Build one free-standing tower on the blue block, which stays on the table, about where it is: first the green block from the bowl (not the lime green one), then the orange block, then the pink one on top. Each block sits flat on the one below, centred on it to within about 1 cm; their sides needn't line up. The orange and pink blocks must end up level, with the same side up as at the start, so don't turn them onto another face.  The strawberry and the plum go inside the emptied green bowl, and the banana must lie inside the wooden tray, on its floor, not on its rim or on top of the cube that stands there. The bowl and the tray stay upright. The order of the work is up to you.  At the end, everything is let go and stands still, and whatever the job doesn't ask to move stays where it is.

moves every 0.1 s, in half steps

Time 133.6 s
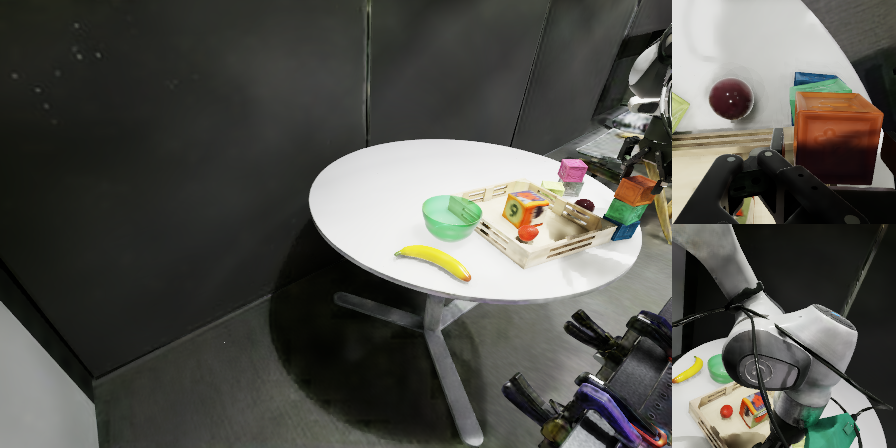C534 R680599428500600501523502403074e639471335

R494366520494508499500
R487396544491514496500
R483438563487518494500
R481484578485522491500
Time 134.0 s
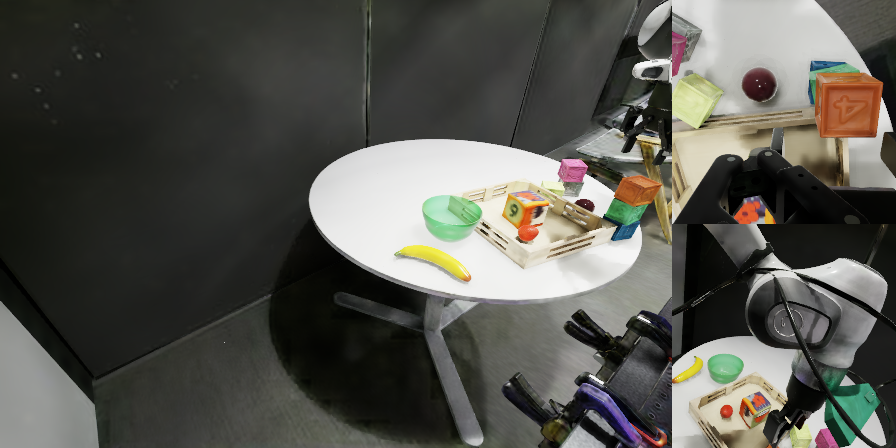C534 R677585434498600501518502402074e638469333

R490510563485516491500
R494536570484518489500
R495548574484520489500
R494552584485522491500
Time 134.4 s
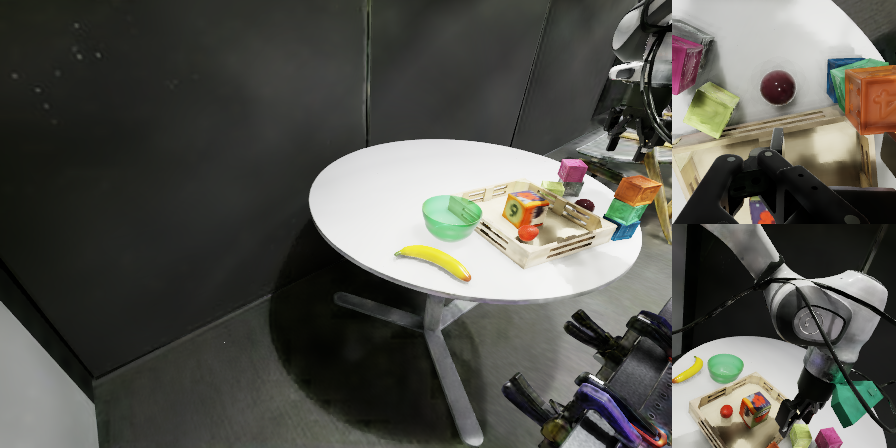C534 R674588443501600497511497401074e637475341

R494542570486518492500
R495556560487518494500
R496570550487520494500
R495578545487522494500
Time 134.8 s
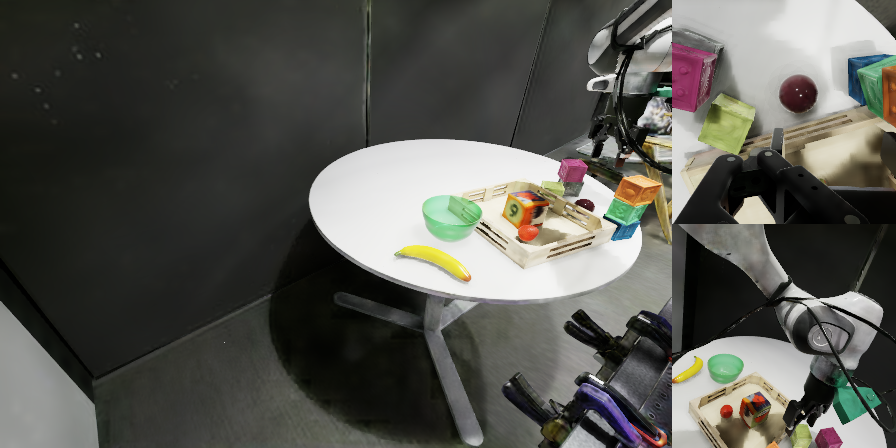C534 R673596450503600493503492400074e636485350

R497568537488520496500
R500564526490518495500
R502554518491516496500
R502548511491514496500
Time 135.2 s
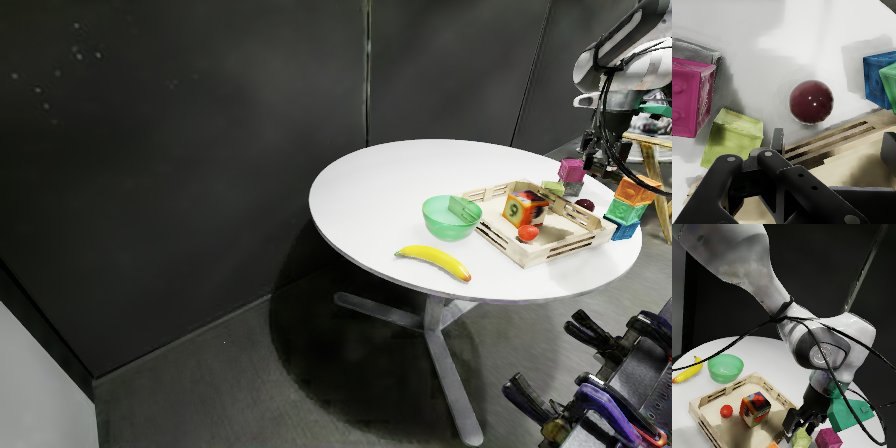C534 R672606453504599489496489401074e636493355

R500540507492512498500
R499534506492510498500
R499528506493510497500
R499524506493510497500
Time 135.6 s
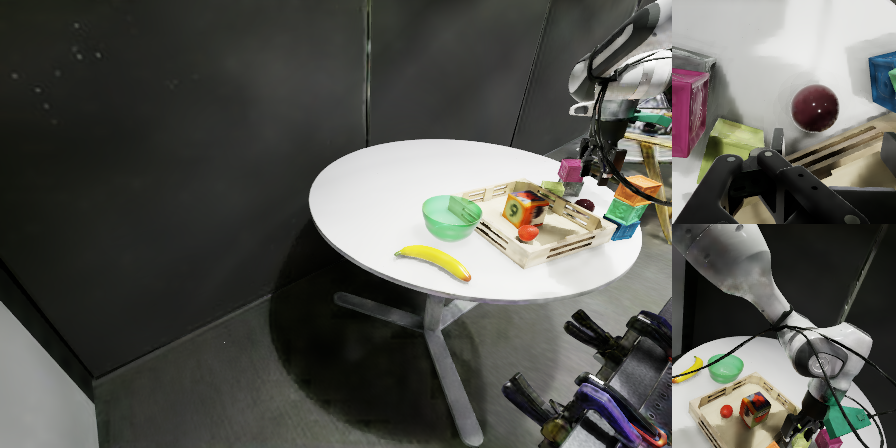C534 R673611453504599488493488401074e636497358

R498522504494510499500
R498522504494508499500
R499522503494508499500
R499518506494508499500
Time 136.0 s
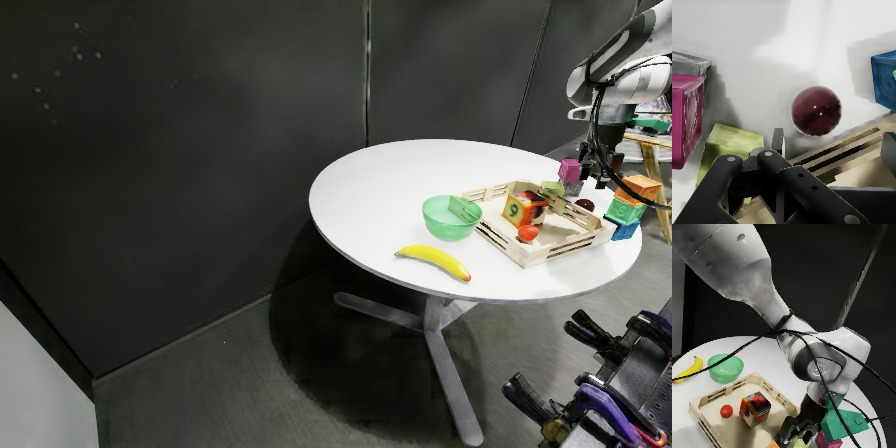C534 R673614453504599487491487401074e636498358

R499512506494506499500
R499508506494506499500
R498504504494504499500
R497504502494504499500
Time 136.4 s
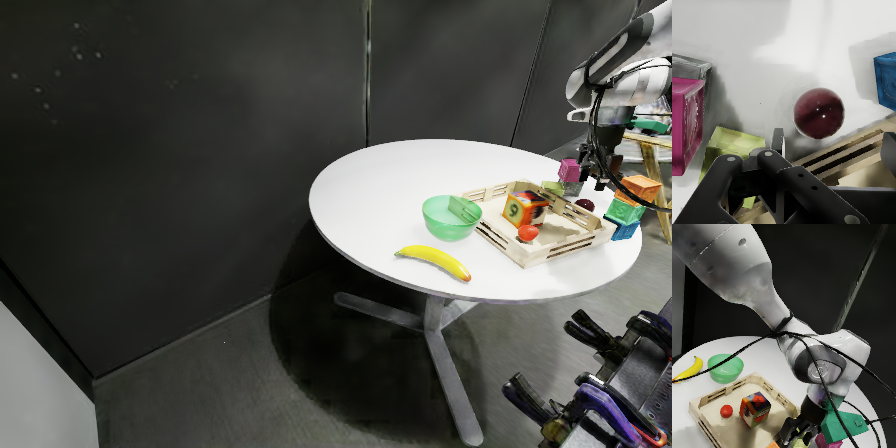C534 R673614454504599486490487401074e636499359

R497502502494504499500
R498504504
R499504503
hold
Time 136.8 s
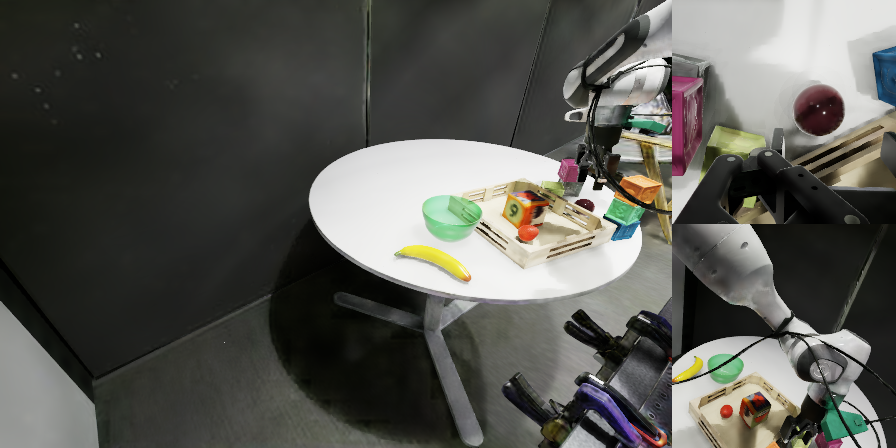C534 R672615454503599485489485402074e636501360

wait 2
R503496498
R502496496
R501496497
R501498497
R501498497
R502526492
R503556486
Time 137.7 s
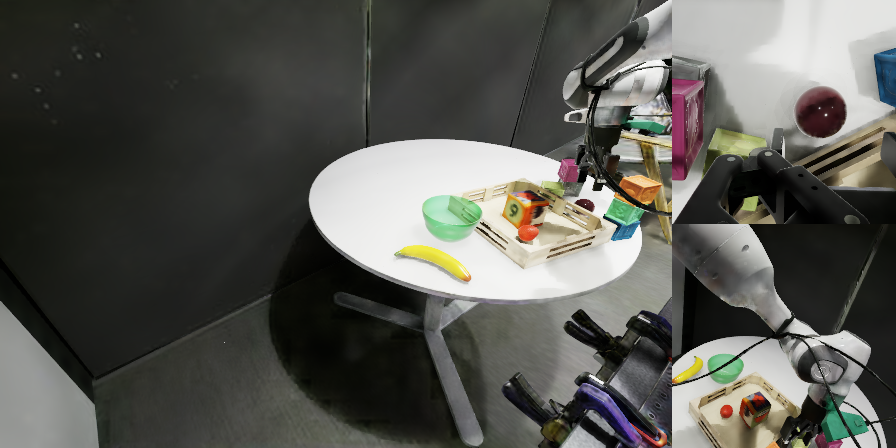C534 R672616454503599484488484402074e636502360

R503566486
R506580487
R506582491
R506570494
